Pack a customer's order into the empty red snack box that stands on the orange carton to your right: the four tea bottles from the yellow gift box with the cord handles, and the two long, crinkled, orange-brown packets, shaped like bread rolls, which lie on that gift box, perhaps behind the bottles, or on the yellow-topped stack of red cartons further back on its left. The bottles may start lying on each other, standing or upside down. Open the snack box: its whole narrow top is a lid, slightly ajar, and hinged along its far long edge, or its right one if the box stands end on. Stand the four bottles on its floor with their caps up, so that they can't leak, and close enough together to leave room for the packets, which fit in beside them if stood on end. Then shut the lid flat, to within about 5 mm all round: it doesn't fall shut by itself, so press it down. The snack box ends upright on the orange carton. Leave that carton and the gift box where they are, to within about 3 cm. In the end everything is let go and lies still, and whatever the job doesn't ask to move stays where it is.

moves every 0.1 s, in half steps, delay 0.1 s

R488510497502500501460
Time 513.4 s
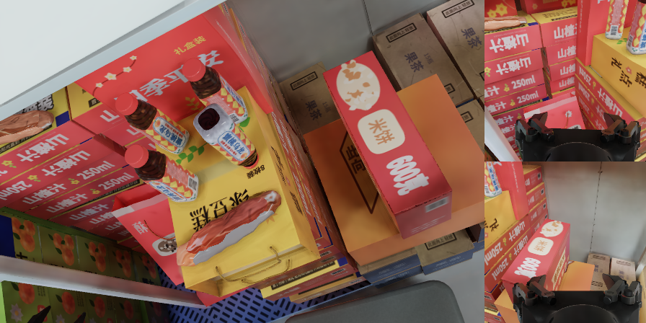C561 R540715318451552570582501557090e569681176 L323714267510555583598508483089e355682135

R476520494503498503460
R449542487508498508460e481488473
R429558483511498509460e472492464
R407582468508496512460
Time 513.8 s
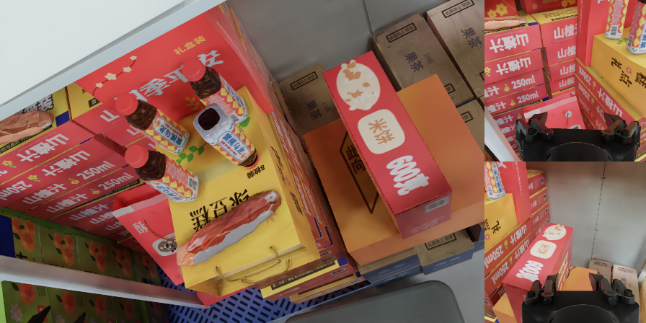C561 R532722317449546573582500558038e566682173 L323714267510555583598508483089e355682135

R402586470509494515463
R398584470510494517479
R397584472513496516494
R394582473513496516500
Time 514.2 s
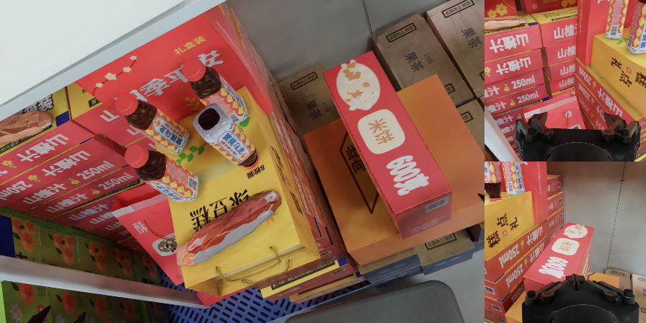C561 R513739312443535574579500561000e559687168 L323714267510555583598508483089e355682135

R394582473512496518500
R406576476511496515500
R413572479509496515500
R438550487507498509500
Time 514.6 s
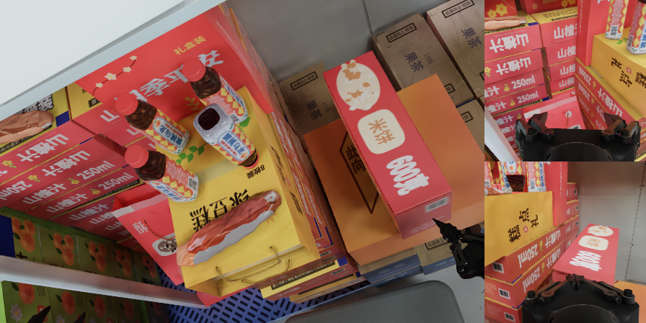C561 R494754307437523574576501564000e554696167 L323714267510555583598508483089e355682135

R460534492503500508500
R481514499
R494506500
hold
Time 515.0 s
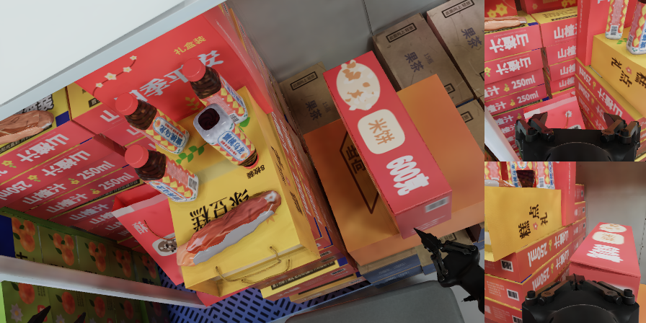C561 R489758306436520574576503565000e551701168 L323714267510555583598508483089e355682135

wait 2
R494500508
R489502517503500499500
R479504530
R475508539
